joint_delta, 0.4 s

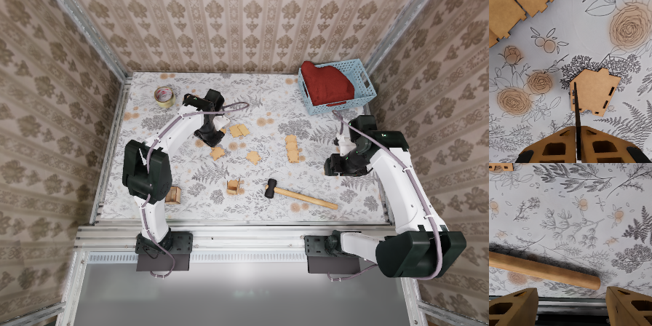R joints 1 82 69 -75 -2 -1, 241 -296 152, 1 3 -100, 2 -100 -3, 45. L joints -23 121 98 -66 1 14, 378 150 75, 1 -2 -100, -59 -81 1, 2. Camera 23 21 850, 33 0 -94, 2 -100 1

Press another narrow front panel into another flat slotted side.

R497480489473518507501 L505501499485496510498
